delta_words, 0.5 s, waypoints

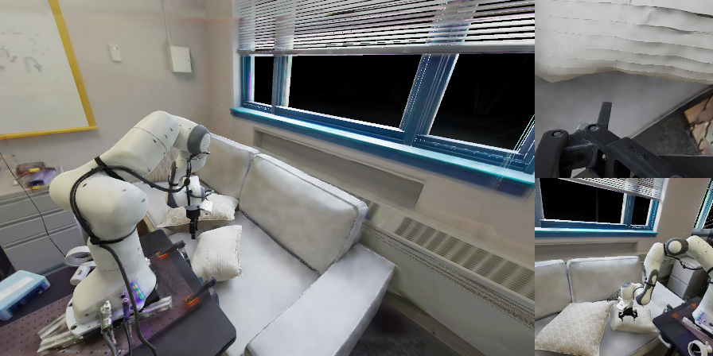R -377 838 941, 2 98 -19, 17 -20 -97, 85. Camera 998, 2 44 90, 100 -4 0

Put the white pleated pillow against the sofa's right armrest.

R left 42 down 108 away 14 tipnear 1 cw 2 tipleft 1
